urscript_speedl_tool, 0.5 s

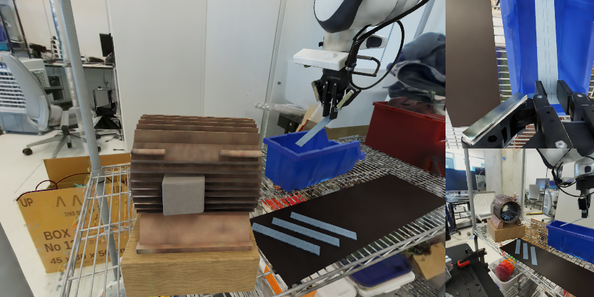R 319 147 609, 16 98 11, -46 -3 89, 21. Camera 365, 3 42 91, 100 -7 0

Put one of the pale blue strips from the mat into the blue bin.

speedl(in_tool([0.027, 0.008, 0.120, 0.00, -0.02, -0.04]), a=5)
rq_move(254)
